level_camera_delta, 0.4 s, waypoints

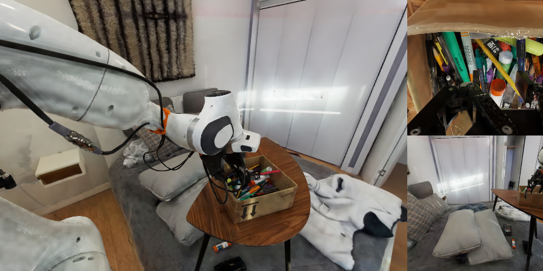R 126 424 461, 26 96 9, -31 0 95, 43. Camera 519, -1 45 89, 100 2 0

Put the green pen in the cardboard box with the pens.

R497414498499499501539
